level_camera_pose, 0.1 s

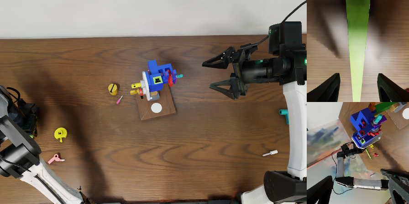R 155 559 305, -81 54 22, 39 78 -49, 69. L -480 899 228, 0 97 -25, 100 0 1, 45. Camera 932, 0 93 38, 100 0 0
R539640326419554522539578451069 L380725307500597475600500501045

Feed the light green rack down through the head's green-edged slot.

R539640326419554522539578451070 L380727306501597475600499501046
